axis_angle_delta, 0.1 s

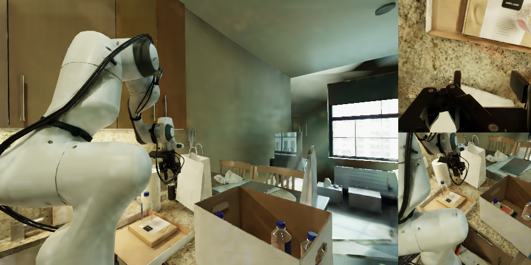R 523 312 290, 9 -1 -100, -13 99 -2, 60. Camera -105 -348 547, 81 59 0, 59 -81 -2

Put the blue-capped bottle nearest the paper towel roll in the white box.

position: -5.1 11.1 -0.6; rotation: 0.09 -0.13 0.99 25.8; gripper: 6.0
